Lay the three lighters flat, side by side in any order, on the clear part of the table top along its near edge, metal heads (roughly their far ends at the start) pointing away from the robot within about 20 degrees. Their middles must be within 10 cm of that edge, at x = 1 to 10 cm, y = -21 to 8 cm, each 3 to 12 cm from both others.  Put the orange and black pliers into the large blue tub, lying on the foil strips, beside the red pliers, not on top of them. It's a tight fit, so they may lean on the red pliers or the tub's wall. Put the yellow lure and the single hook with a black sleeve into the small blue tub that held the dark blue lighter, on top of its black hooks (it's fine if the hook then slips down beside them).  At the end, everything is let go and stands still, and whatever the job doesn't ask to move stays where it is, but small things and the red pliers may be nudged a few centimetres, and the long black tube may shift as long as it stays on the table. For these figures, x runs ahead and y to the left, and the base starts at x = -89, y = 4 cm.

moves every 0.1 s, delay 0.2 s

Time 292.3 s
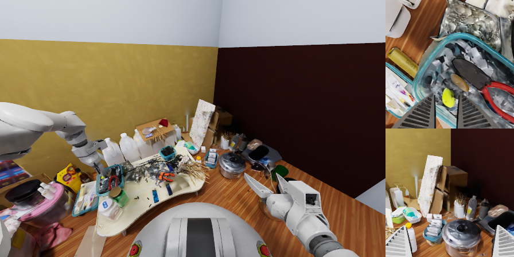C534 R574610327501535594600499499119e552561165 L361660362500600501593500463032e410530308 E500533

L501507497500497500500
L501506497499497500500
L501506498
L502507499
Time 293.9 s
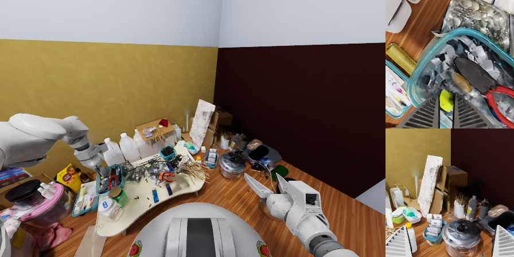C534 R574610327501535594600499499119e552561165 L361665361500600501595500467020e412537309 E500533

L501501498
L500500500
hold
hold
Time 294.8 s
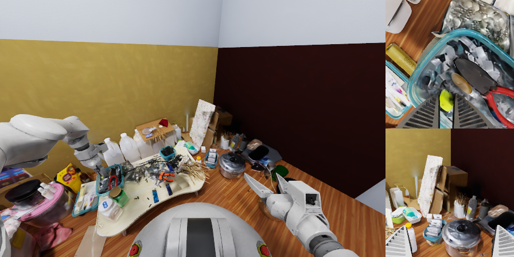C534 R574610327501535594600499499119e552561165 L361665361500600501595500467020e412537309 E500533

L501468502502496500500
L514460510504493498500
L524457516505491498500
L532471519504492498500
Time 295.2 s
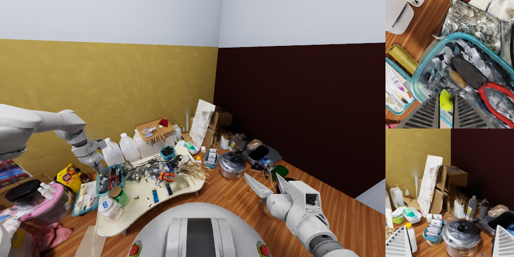C534 R574610327501535594600499499119e552561165 L363656361500600502595501470020e406526305 E500533

L534487519503494498500
L534498517502495499500
L521499510501497499500
L521501508501497499500
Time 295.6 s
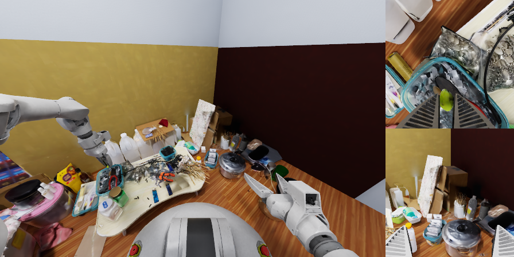C534 R574610327501535594600499499119e552561165 L375647369501600508598500479020e403517301 E500533

L528501513502495499500
L534501515501495499500
L520502508500497499500
L521501509501497499500
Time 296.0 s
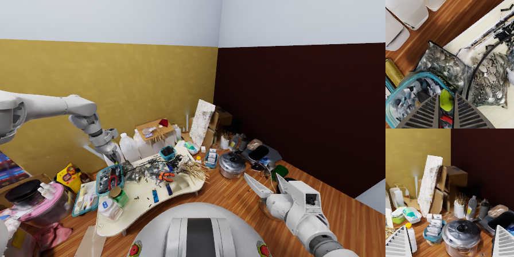C534 R574610327501535594600499499119e552561165 L385647374502599511599500484020e404516302 E500533

L527500513502495499500
L534501515501495499500
L521503508500497499500
L521502510501497499500
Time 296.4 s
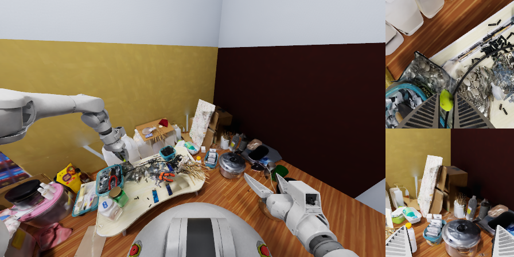C534 R574610327501535594600499499119e552561165 L395647379502599513599499490020e406516304 E500533

L527501514502495499500
L534501517502495499500
L522502511501497499500
L522501512502497499500
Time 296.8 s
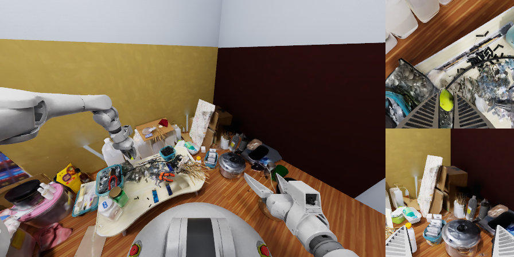C534 R574610327501535594600499499119e552561165 L405647384502599515600499495020e409518306 E500533

L527500517502496499500
L535501519503496498500e515503510
L522501513502497499500
L522498515502497499500
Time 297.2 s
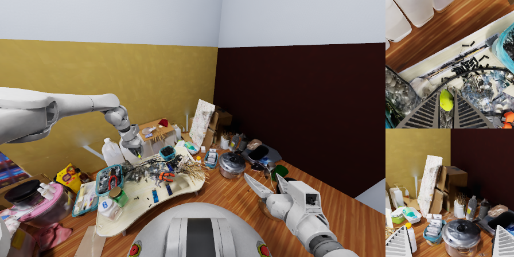C534 R574610327501535594600499499119e552561165 L413647388502599516600498499020e411519308 E500533

L530498519502495499500
L535500520503495499500
L522501513502497499500e506507504
L523502513502497498500
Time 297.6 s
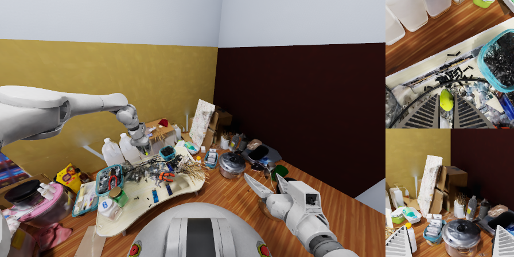C534 R574610327501535594600499499119e552561165 L425647394501598519600498505020e417519312 E500533

L527504513502495499500
L535503517502495499500
L524502512501497499500
L523506513502497499500
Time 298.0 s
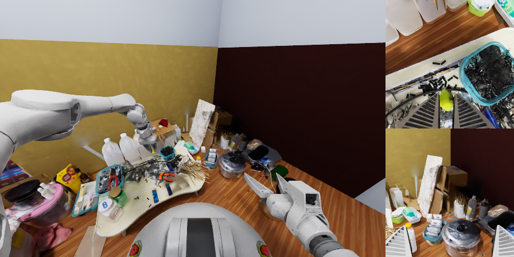C534 R574610327501535594600499499119e552561165 L433647398501598522599497510020e420521313 E500533

L528509517503495498500
L532511517503495498500
L522508511501497499500
L518509509501497499500
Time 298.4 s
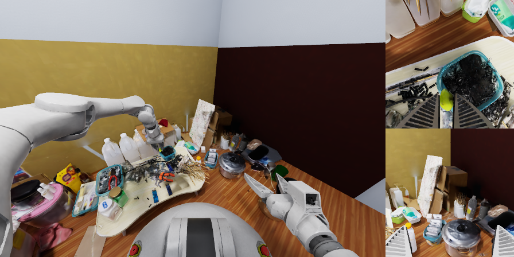C534 R574610327501535594600499499119e552561165 L445650405501597525599496515020e427524316 E500533

L516510509501497498500e510513503
L515511508501497498500e509514502
L509514503
L508511502501498500500
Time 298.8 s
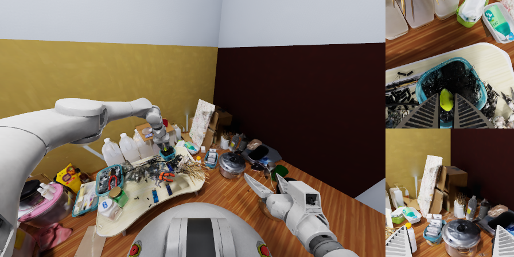C534 R574610327501535594600499499119e552561165 L452652409501596527598494519020e432528318 E500533

L508506504e505505501
L506505504
L507504504
L508503504
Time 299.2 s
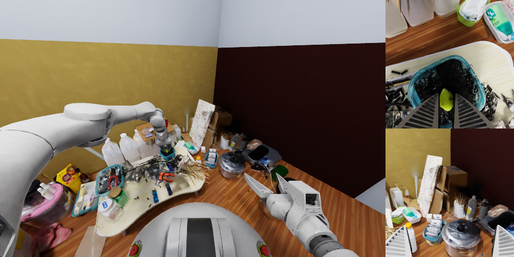C534 R574610327501535594600499499119e552561165 L454656409500596527598495521020e435531319 E500533

L507505503500499498500
L506505502
L505504501500499499500
L504502501500499499514
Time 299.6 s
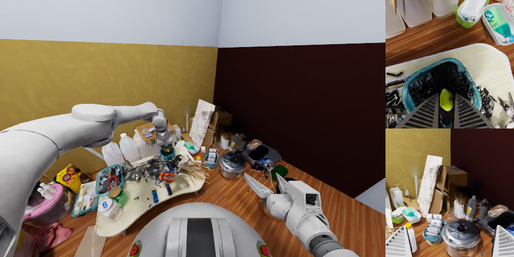C534 R574610327501535594600499499119e552561165 L456656411500596528597494522020e438532319 E500533

L503502501500499499509
L502501501500499499505
Le496501499
hold
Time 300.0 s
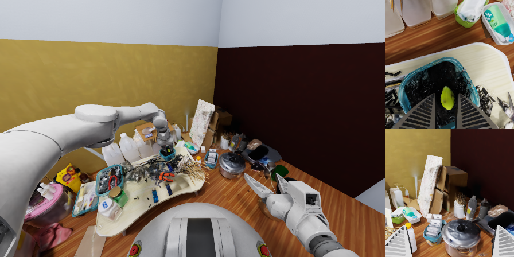C534 R574610327501535594600499499119e552561165 L457657411500596528597494522028e439533320 E500533

L498504498
L498501499
hold
hold
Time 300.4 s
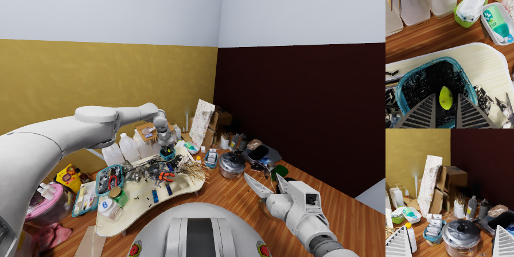C534 R574610327501535594600499499119e552561165 L458657411501596528597493523028e439533320 E500533

hold
hold
L500488492500497500500
L501475484500493500500
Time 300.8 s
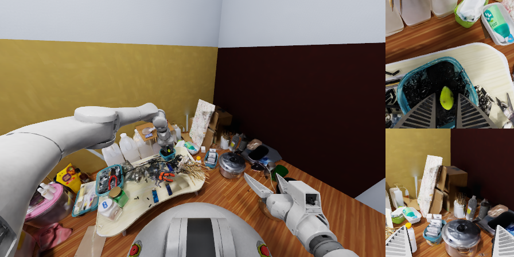C534 R574610327501535594600499499119e552561165 L457657411500596528597493523028e439533320 E500533

L497477476500486499506
L492486470499482499506
L492495478499487499500
L491500477499487500500e484491492
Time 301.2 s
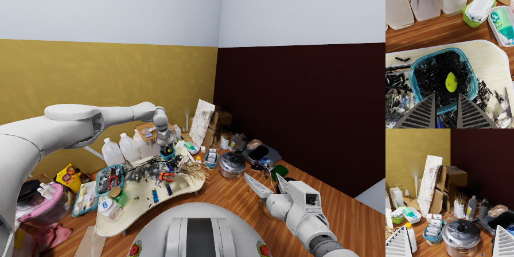C534 R574610327501535594600499499119e552561165 L457651403496596527594494535031e425530316 E500533

L489502470499484500500e486485493
L492496479500487499500
L491494482500487499500
L488500472499484500500
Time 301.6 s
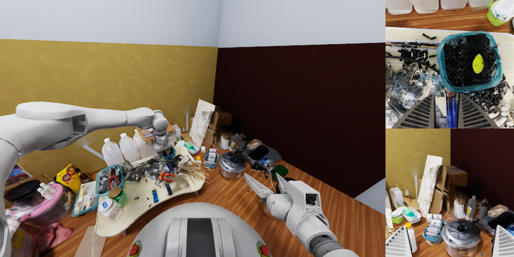C534 R574610327501535594600499499119e552561165 L453652392491597523585496552033e417527312 E500533

L491498478500487500500
L492497480500486499500
L489503472499482500500
L492502481499487500500
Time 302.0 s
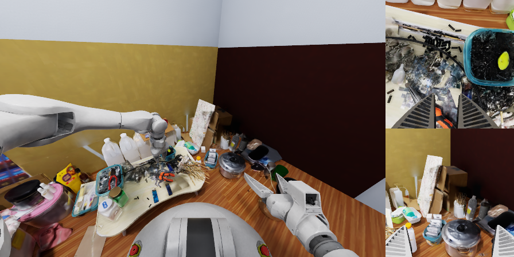C534 R574610327501535594600499499119e552561165 L449652382487597520574496567033e414523310 E500533

L496507487499488500500
L495514486499485500500
L497516485499487500500
L500516490499491500500
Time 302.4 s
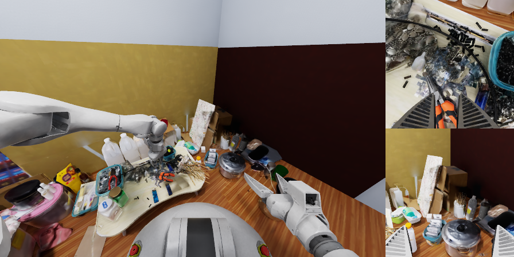C534 R574610327501535594600499499119e552561165 L445655374483597515559498581033e413522310 E500533

L501516494499492499500
L500515495499493499500
L499513495498494500500
L500510496499495500500
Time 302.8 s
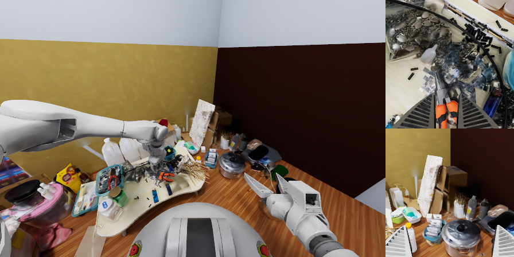C534 R574610327501535594600499499119e552561165 L444661372482597513549498587033e414527311 E500533

L501507497499495500500
L501506497499496500500
L500506497498496500500
L500506497498496500500
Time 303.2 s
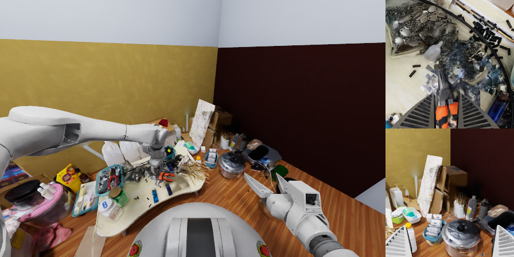C534 R574610327501535594600499499119e552561165 L444664371481597512544498590033e415530311 E500533

L500506497498496500500
L501504498498497500500
hold
hold
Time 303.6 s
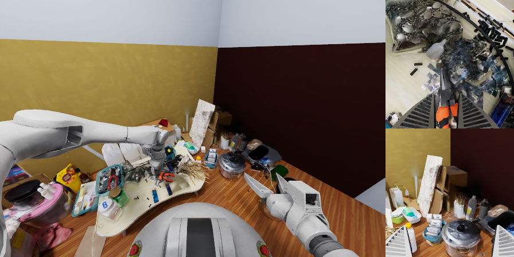C534 R574610327501535594600499499119e552561165 L444666370481598511541498591033e415532311 E500533

hold
hold
L500506501501497499500
L500512501503494499500
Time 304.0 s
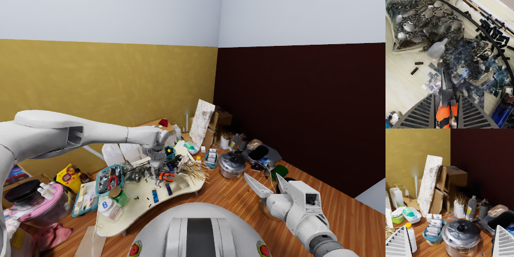C534 R574610327501535594600499499119e552561165 L444667370481598510540498592033e415533311 E500533

L499514500503494499500
L499509499501496499500
L500507499e496514496
L499507500e497514496
